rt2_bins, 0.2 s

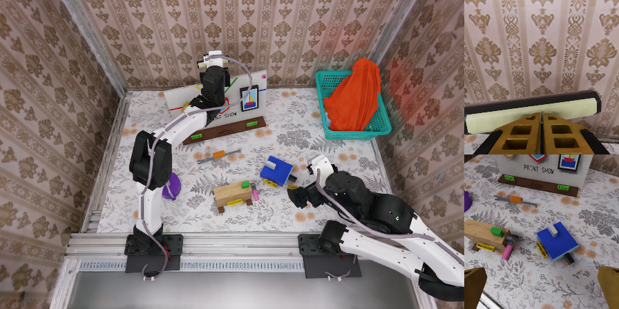R 141 -190 258, 68 44 -59, 53 -85 -1, 93. L 576 88 304, 99 7 -9, 8 -100 2, 0. Camera -165 4 949, 49 2 -87, 0 -100 -3

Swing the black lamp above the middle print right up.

0 128 128 128 128 128 128 0 128 128 128 128 128 128 255
